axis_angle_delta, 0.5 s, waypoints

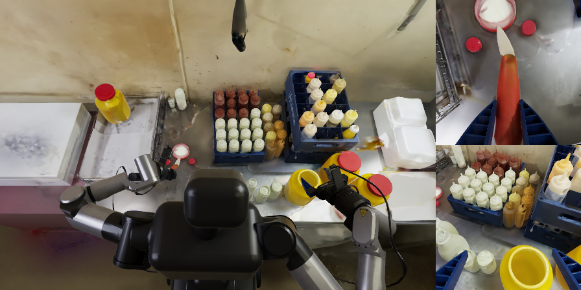R 243 -421 401, 76 29 -59, 38 -92 3, 102. L 343 212 177, 35 -12 -93, -24 -97 4, 27. Camera -106 -34 1343, 46 0 -89, 0 -100 0

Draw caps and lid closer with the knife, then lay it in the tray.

left position: 2.1 1.9 3.1; rotation: -0.01 -0.89 0.45 22.0; gripper: 0.0
